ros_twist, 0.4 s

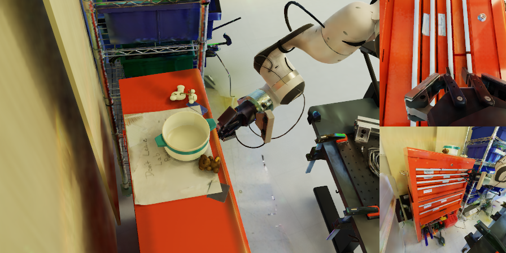R 721 -119 185, 85 52 -4, 5 -1 100, 31. Camera 877 632 1296, -7 -58 -81, -99 11 0

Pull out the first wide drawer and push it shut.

twist: {linear: {x: 0.020, y: 0.002, z: 0.001}, angular: {x: -0.01, y: 0.01, z: 0.01}}
gripper: {position: 0.031}
